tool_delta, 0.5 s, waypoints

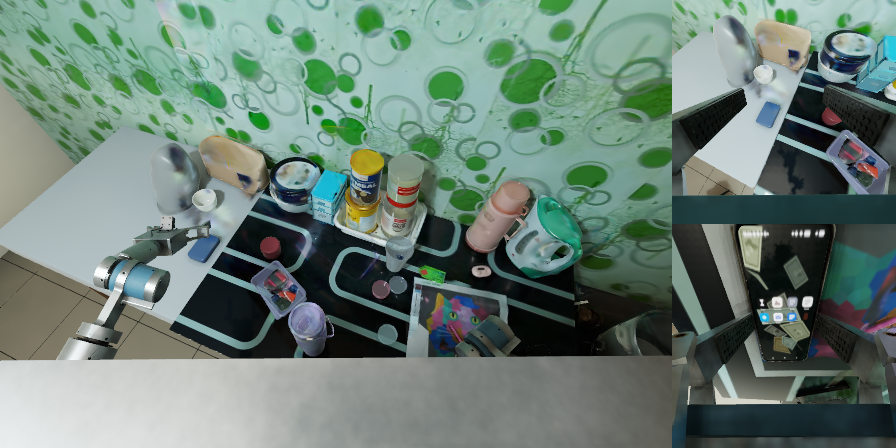R 343 1016 121, 23 97 -6, 23 0 97, 77. L -413 749 516, -3 66 75, 100 2 2, 92. Base. Camera 1149, 0 82 57, 100 0 0

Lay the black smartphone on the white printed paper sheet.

R501501499500500500516 L500500500 B500500500
